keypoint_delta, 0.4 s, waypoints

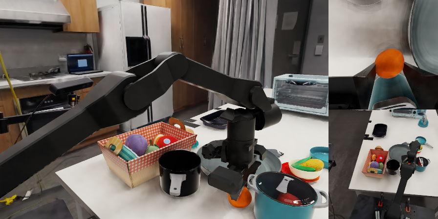R 170 331 434, 5 100 2, 67 -5 74, 47. Camera 367, -1 27 96, 100 3 0

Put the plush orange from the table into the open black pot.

R487484510506499505495500493
